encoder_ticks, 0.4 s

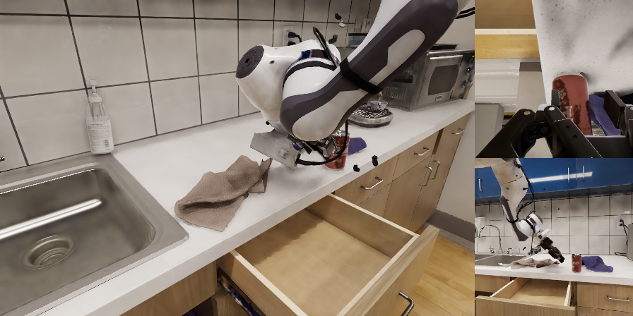R joints 3 34 -4 -98 -51 119 119, 658 -167 255, -1 -70 -71, 100 -3 1, 50. Camera 282 413 542, 71 -58 -41, -64 -77 -1
2079,2438,1998,935,1467,3402,3405,50

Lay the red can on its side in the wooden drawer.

2055,2436,1989,928,1455,3428,3384,87
